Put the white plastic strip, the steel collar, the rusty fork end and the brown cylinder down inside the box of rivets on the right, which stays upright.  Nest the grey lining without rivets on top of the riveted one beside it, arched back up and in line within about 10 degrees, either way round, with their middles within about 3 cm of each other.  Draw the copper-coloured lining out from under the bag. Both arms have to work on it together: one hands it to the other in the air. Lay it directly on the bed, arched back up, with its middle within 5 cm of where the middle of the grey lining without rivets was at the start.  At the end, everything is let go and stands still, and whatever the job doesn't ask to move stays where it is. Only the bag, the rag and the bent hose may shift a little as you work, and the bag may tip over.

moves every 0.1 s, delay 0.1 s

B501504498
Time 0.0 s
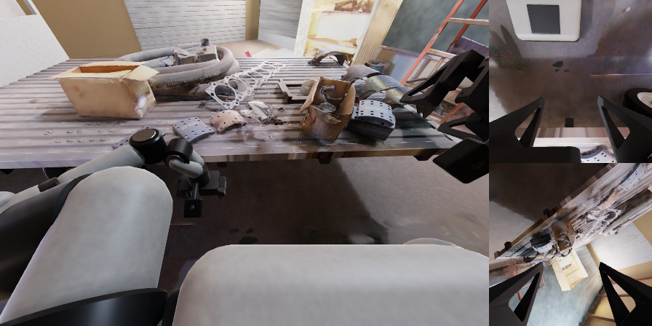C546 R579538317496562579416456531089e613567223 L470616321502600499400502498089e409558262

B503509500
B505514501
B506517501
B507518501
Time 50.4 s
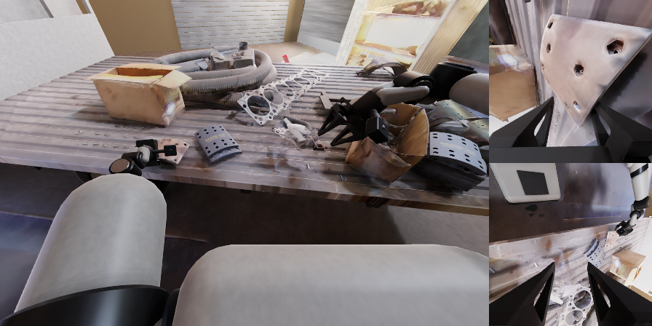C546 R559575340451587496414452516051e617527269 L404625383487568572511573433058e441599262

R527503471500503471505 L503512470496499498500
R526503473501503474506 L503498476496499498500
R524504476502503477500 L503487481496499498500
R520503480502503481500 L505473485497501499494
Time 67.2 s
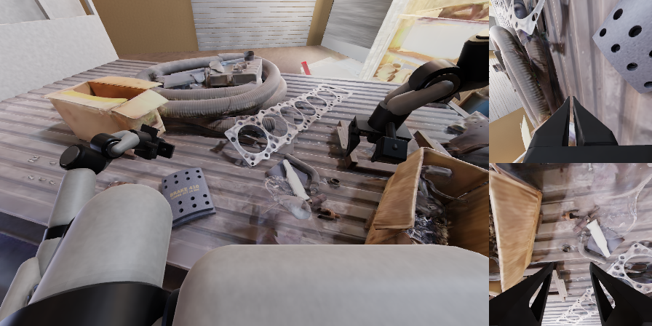C546 R579578329500600502410499543058e608501253 L432600367532571563468571437004e426589252

R521519528499526500500
R518523526499526500500
R515529523499526500500
R513535521499527500500
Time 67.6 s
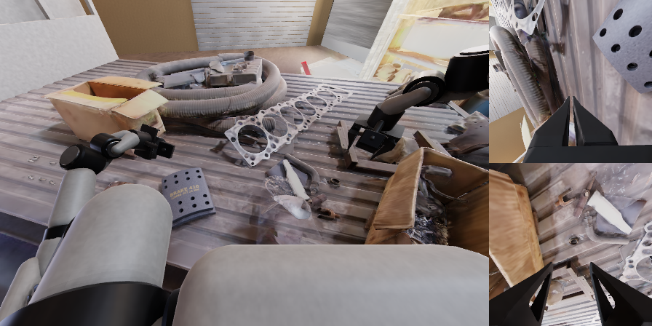C546 R588586341501600501432500574058e608505260 L432600367532571563468571437004e426589252

R509544516500526501505
R507553511499525502505
R503554504498521501500
R500551501499518501500
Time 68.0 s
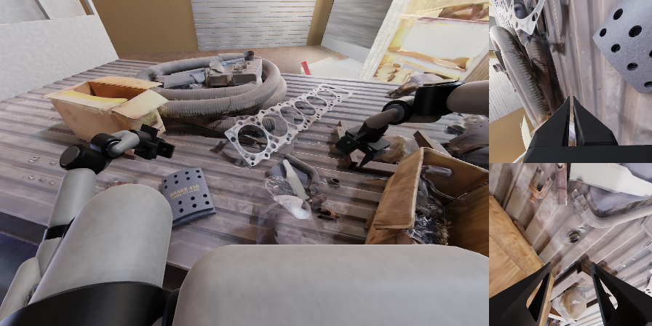C546 R592604347501600501462499593063e608511267 L432600367532571563468571437004e426589252

R496541499499513501500
R498534498499511501500
R499522499500507501500
R499515499500505500500
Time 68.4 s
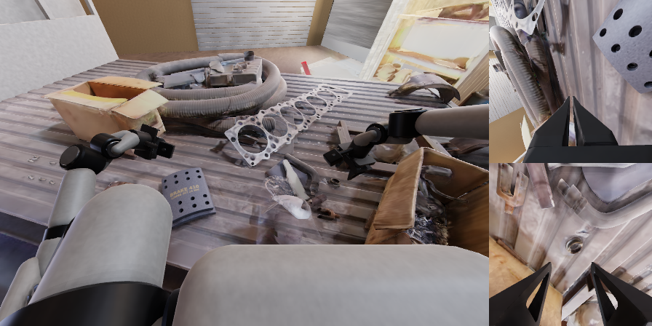C546 R591617347500600501476499597063e607516272 L432600367532571563468571437004e426589252

R500507500
R499503500
hold
hold
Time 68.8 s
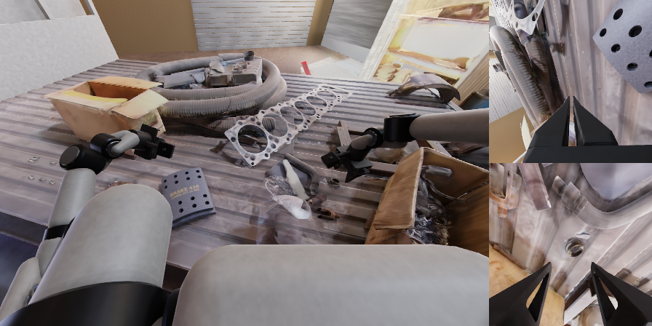C546 R591619347500600501478499598063e607518274 L432600367532571563468571437004e426589252

hold
R499506501
R499510503
R498520504
R498526506
R498527503
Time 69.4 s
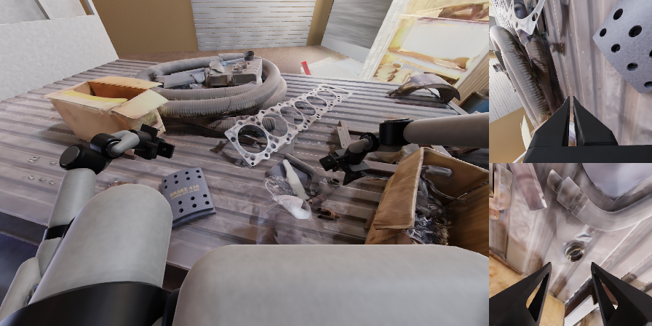C546 R592626347500600500480500598063e607521276 L432600367532571563468571437004e426589252

R497523502
R498516502
R499510502
R499504502
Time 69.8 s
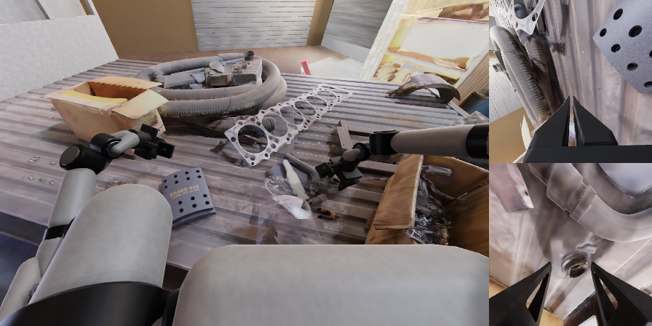C546 R591633347500600499480501598063e606526279 L432600367532571563468571437004e426589252

R499500502
R500498503501499500460
R500498503501499500460
R500498503501499500460
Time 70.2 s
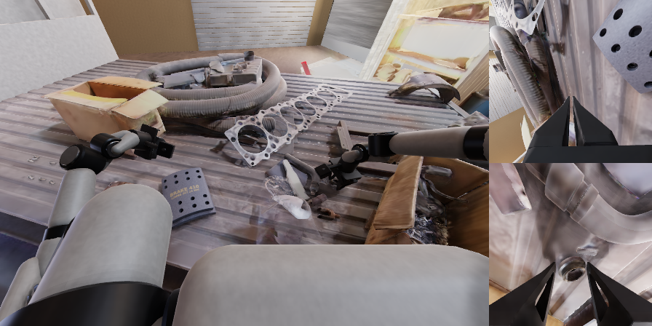C546 R591634348500600500480501598043e606527279 L432600367532571563468571437004e426589252

R500499502500499500460
R500499502500499500460
R500499500500500500460
hold
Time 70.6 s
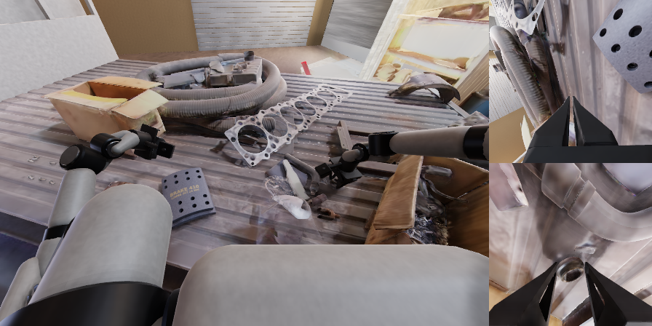C546 R592634348500600500479500598043e606526279 L432600367532571563468571437004e426589252

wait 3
R500494500500499500490
R500488500
R500473499498497500490
R501458500498495499490
R502442501498494499490
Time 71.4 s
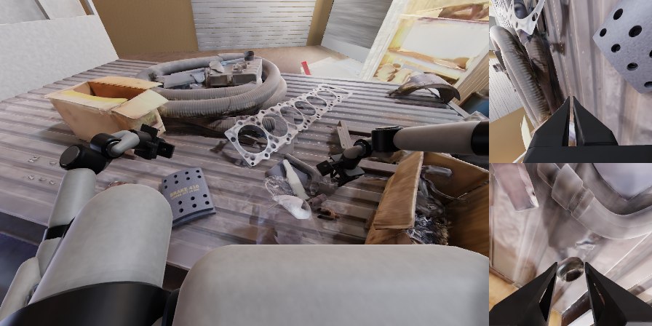C546 R591625348501600498475502597043e606522277 L432600367532571563468571437004e426589252

R502434500498493499490
R509431494498492498490
R514432491498491498490
R526439482497490498490
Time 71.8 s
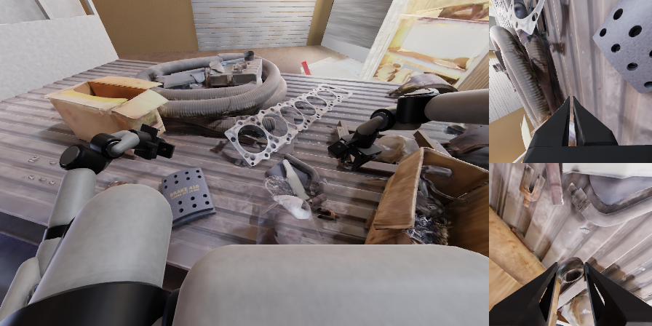C546 R594600346503600494463507593043e607511268 L431600367532571563468571437004e426589252

R534446475497490498490
R545462465496491497490
R550473462496491497490
R554486459496491497490
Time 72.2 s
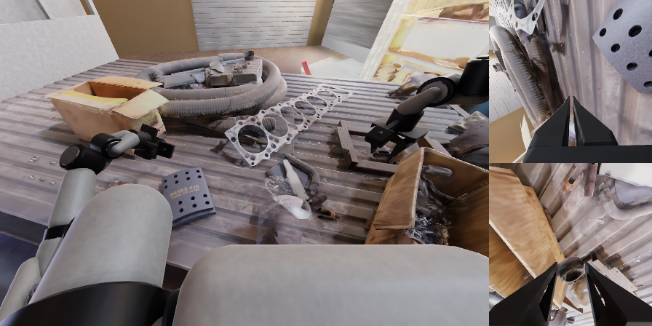C546 R607584334507599489448512585043e609504255 L432600367532571563468571437004e426589252

R557493457497492497490
R556497457497493498490
R554499458497493498490
R547500463498494499490
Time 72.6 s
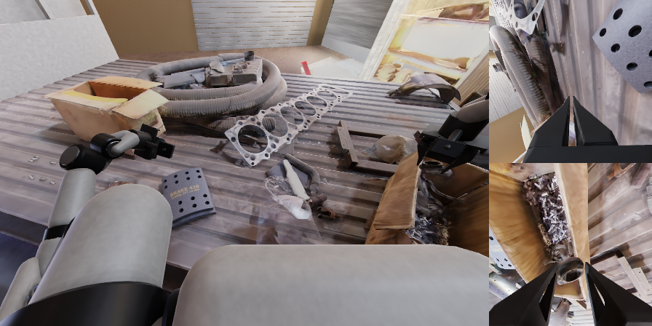C546 R629581317512598487439518577043e611503245 L432600367532571563468571437004e426589252

R540501468498495499490
R529504477499496499490
R522509482499497500490
R512511489
